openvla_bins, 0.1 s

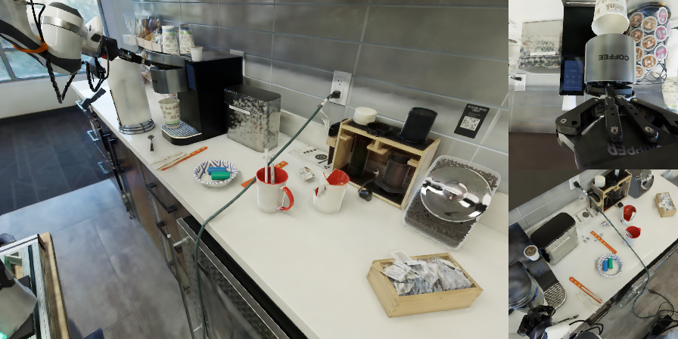R -409 -408 981, 71 7 70, -62 -41 67, 0. Camera 515, 1 -84 -54

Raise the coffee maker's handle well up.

129 124 127 125 126 129 0
